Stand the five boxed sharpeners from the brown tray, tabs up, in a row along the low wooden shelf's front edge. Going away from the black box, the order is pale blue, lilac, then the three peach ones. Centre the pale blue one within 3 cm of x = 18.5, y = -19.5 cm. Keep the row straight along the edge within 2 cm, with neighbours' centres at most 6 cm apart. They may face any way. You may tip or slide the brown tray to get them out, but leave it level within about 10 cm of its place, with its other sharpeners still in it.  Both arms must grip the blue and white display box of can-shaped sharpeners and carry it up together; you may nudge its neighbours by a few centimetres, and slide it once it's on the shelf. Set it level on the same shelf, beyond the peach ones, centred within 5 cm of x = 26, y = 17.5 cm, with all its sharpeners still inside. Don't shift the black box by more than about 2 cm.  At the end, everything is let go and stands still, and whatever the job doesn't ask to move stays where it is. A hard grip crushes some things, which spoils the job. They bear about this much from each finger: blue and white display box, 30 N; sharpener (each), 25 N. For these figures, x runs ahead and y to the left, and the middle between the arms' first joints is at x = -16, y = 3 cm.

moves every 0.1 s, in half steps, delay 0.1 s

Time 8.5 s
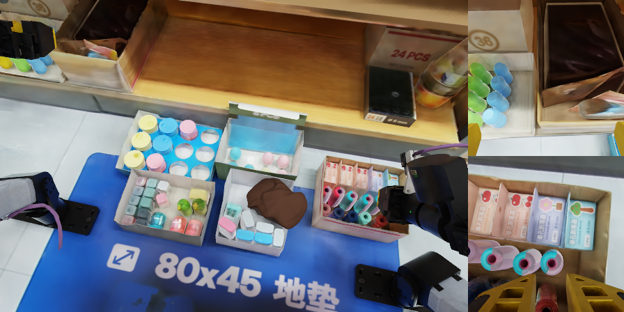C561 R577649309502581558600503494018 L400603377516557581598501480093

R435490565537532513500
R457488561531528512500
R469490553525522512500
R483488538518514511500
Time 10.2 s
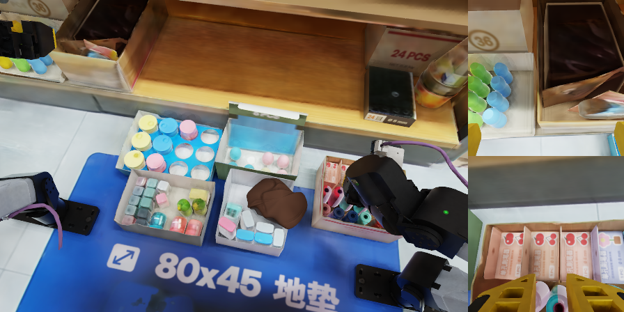C561 R569650319506572569598510481018 L400603377516557581598501480093

R506524521495506497500
R505528517493504495500
R501526508491500494500
R500524502491498494500
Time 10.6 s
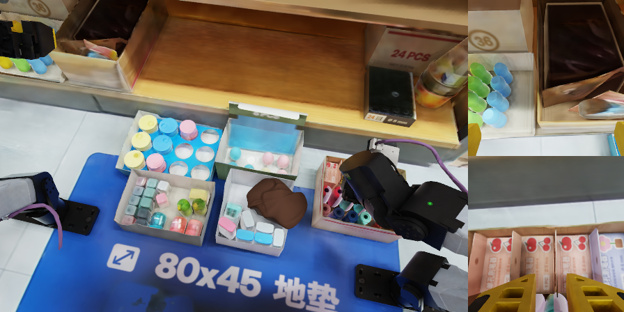C561 R570655321512574566597505477018 L400603377516557581598501480093

R500526498488496492500
R501526496488498492500
R502518498491498494500
R502510498493498497500
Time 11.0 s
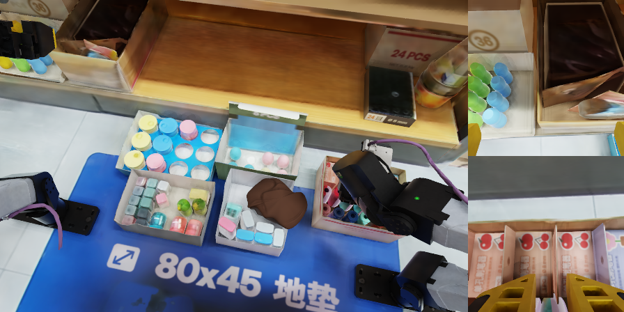C561 R570658321515577563597500477018 L400603377516557581598501480093

R500504498
hold
hold
R500502498496498501488
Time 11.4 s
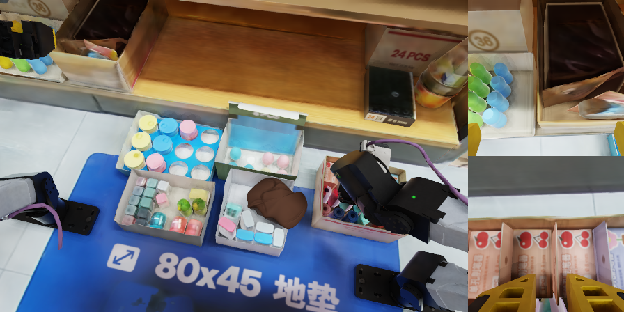C561 R570658321515577562597499477018 L400603377516557581598501480093

R502502498496498501488
hold
R497502496
R497502496
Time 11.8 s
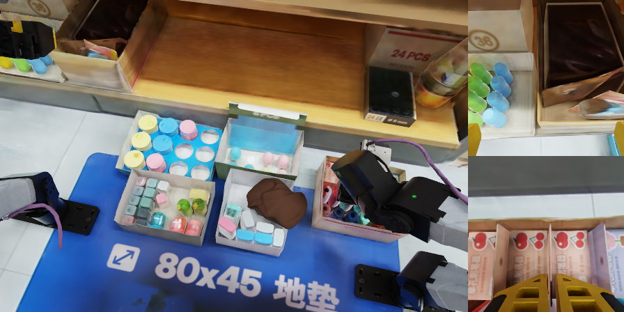C561 R570658321515577562597499478002 L400603377516557581598501480093

R497502496
R497486496
R497468496
R497444494
R497420494
R499400496
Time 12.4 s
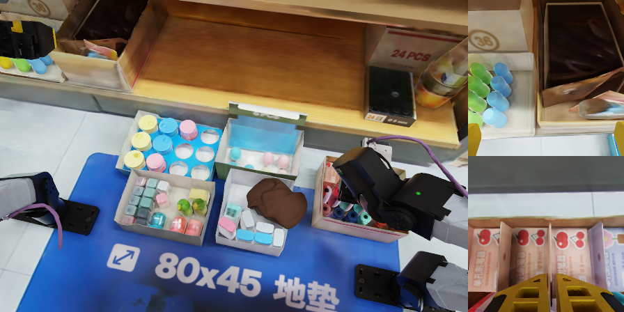C561 R570652321514579560598499479002 L400603377516557581598501480093

R501394494
R503388493504500499500
R505386493502496498500
R493400505502494498500
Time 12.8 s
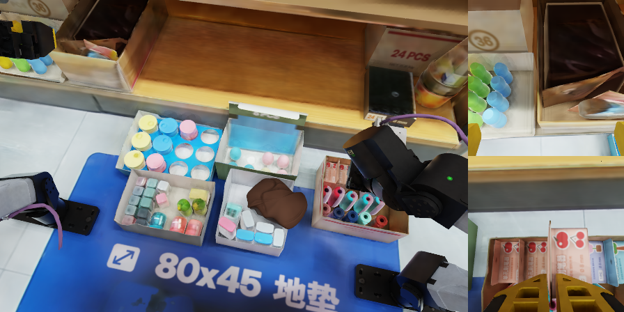C561 R569634322512577562598502479002 L400603377516557581598501480093

R483416516499492496500
R457448541497494494500
R435470563497496494500
R429480568
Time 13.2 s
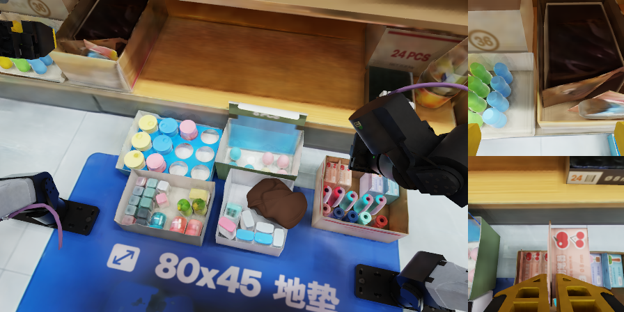C561 R563627327512579561598500482002 L400603377516557581598501480093

R431478566
R445470551509500502500
R455470541511500504500
R470474524511500504500
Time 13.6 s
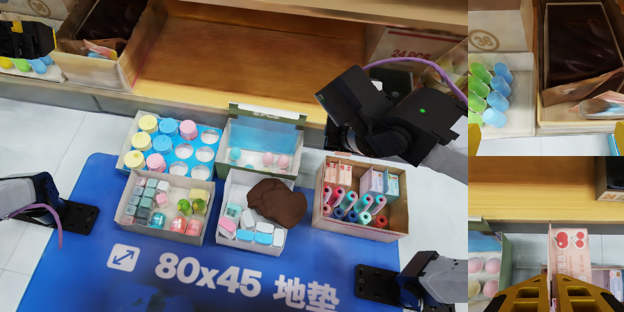C561 R555627335513580558598497483002 L400603377516557581598501480093

R479478516511500504500
R484478513511502504500
R484478513511502504500
R484478511511502504500
R484478511511500504500
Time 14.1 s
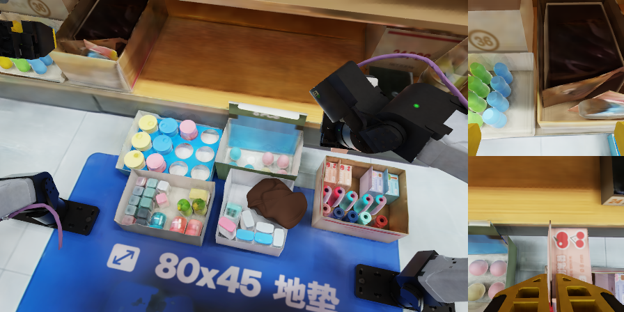C561 R554626336512580559599498483002 L400603377516557581598501480093

R488482512509502502500
R496488511506504501500
R501492508504504499500
R503496504
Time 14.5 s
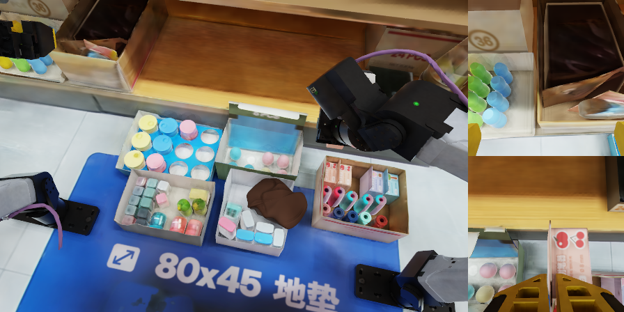C561 R553625337511578561598499483002 L400603377516557581598501480093

hold
hold
hold
hold
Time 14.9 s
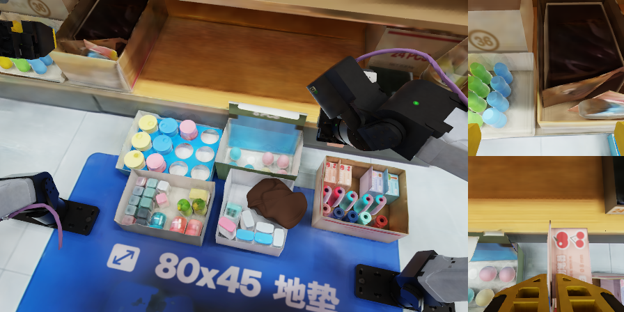C561 R553624337512578562598499482002 L400603377516557581598501480093

hold
R505502515
R509500535500500500500
R516496572502500502500
R523494601
R506494605503494506500
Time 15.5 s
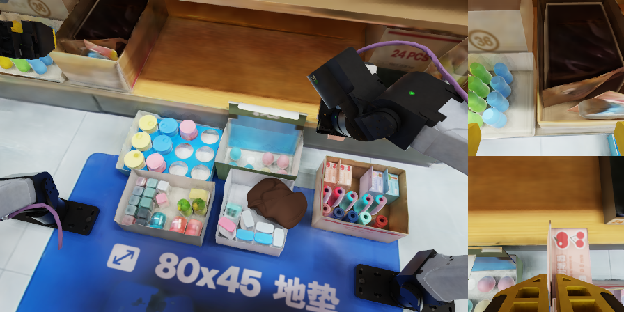C561 R556624348515577562597499477002 L400603377516557581598501480093

R484496597501490506500
R431498566499486506500
R392500543499488506500
R362504524499490506500
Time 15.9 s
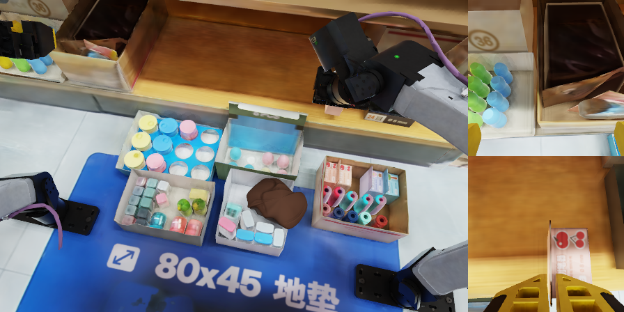C561 R545622361511576564598501482002 L400603377516557581598501480093

R349510510496494503500
R371512506
R395516506493506497500
R435520500493508493500
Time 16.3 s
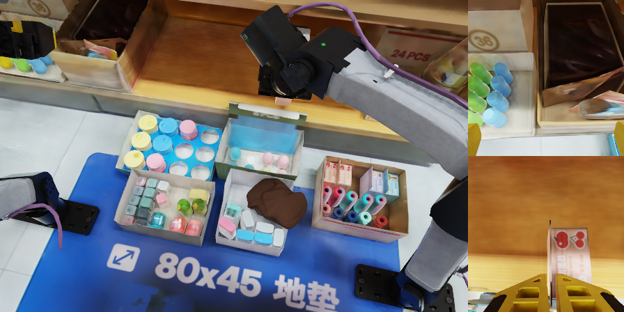C561 R521622364505575566599505486002 L400603377516557581598501480093

R461522497492508491500
R489530494490508488500
R505536495490506488500
R515534491490504488500
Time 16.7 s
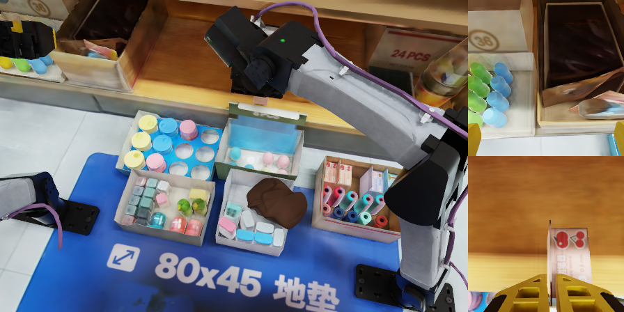C561 R514624365508576565599504484002 L400603377516557581598501480093

R517528491490502490500
R515524493492502489500
R513522493492502491500
R513522493492502491500
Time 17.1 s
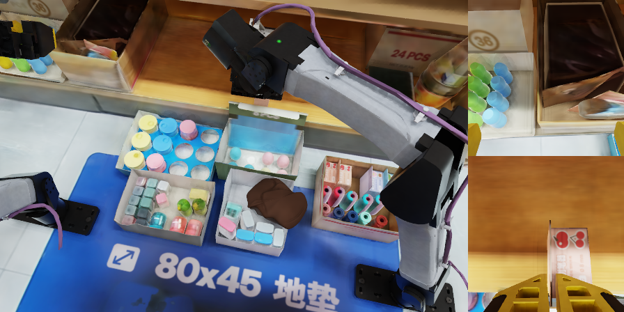C561 R514625364509576564598503483002 L400603377516557581598501480093

R511520494492502491500
R509516496495500493500
R507510497
R506504499
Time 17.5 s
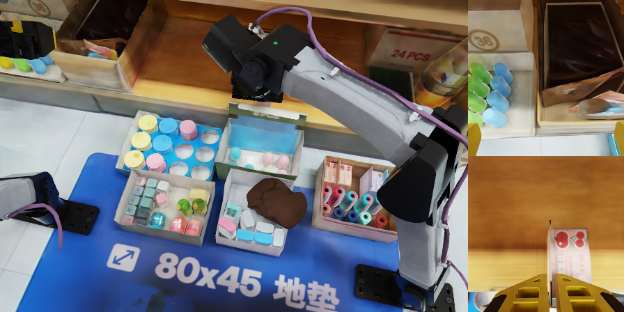C561 R515627364511578562598500482002 L400603377516557581598501480093

R506502499
R506502499
R504502499
R504502499
R504502499
R504502499
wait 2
